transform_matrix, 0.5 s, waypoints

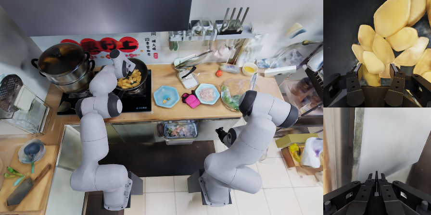R 352 -425 270, 68 17 -71, -69 -17 -70, 2. L 828 246 449, 33 -14 -93, -80 49 -35, 50. Camera -85 6 1531, 47 0 -88, -3 -100 -2
right matrix: 0.245 -0.688 0.683 0.352 -0.969 -0.174 0.173 -0.425 0.000 -0.705 -0.709 0.270; gripper: 0.002
left matrix: -0.506 -0.799 0.326 0.828 -0.861 0.488 -0.140 0.246 -0.047 -0.352 -0.935 0.449; gripper: 0.050

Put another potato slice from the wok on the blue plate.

right matrix: 0.244 -0.689 0.683 0.352 -0.970 -0.172 0.173 -0.425 -0.001 -0.704 -0.710 0.269; gripper: 0.000
left matrix: -0.490 -0.808 0.325 0.830 -0.869 0.481 -0.116 0.245 -0.063 -0.340 -0.938 0.448
